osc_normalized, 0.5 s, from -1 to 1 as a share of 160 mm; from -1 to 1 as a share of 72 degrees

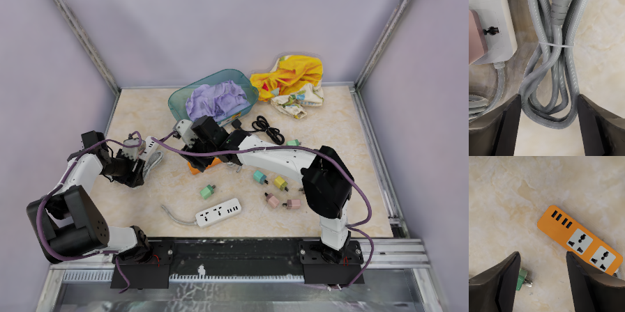R 286 130 140, 31 67 -68, 91 -42 -1, 51. L 250 367 64, 37 -25 -90, -48 -88 5, 57. Camera -112 -22 857, 49 3 -87, 0 -100 -3

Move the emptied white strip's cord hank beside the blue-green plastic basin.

[0.000, 0.000, 0.000, 0.000, 0.000, 0.000, -0.18, -0.001, 0.012, 0.007, -0.001, -0.002, 0.004, 0.62]
